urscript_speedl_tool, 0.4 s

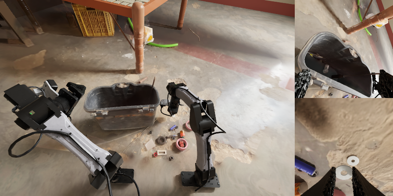R 182 794 493, 1 100 -5, 33 4 94, 24. L -292 423 349, 12 49 86, 64 -71 31, 94. Camera 850, 0 78 62, 100 -1 0

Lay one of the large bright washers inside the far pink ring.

speedl(in_tool([-0.244, -0.036, -0.002, -0.11, 0.04, 0.01]), a=5) # right
rq_move(219) # right
speedl(in_tool([0.000, 0.000, 0.000, 0.00, 0.00, 0.00]), a=5) # left
rq_move(0) # left
